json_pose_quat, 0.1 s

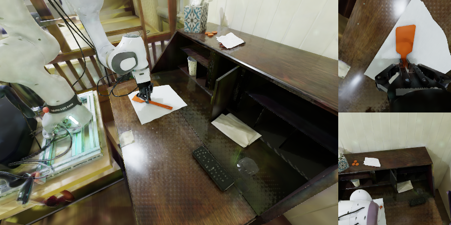R 365 -27 18, 0 0 -100, 80 60 0, 18. Camera 241 -650 523, 26 66 -71, 89 -44 -8
{"arm": {"position": [0.365, -0.027, 0.018], "rotation": [0.001, -0.450, -0.893, 0.000], "gripper": 0.018}}

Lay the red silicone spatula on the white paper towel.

{"arm": {"position": [0.363, -0.028, 0.020], "gripper": 0.036}}
